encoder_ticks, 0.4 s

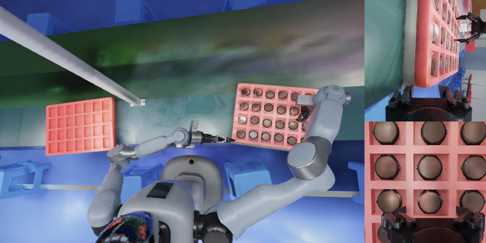R joints -132 -39 42 46 48 22 -56, 469 -646 55, 0 0 -100, 99 -12 0, 95. L joints 24 -73 43 -94 -129 23 -25, 305 -296 65, -5 -91 -42, -2 -42 91, 51. Camera 284 -203 1148, 12 17 -98, 2 -99 -17
548,1606,2521,2571,2595,2303,1410,95,2320,1214,2535,979,583,2315,1765,51

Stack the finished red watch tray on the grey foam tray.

546,1606,2521,2570,2595,2303,1411,59,2314,1286,2537,906,559,2311,1762,50
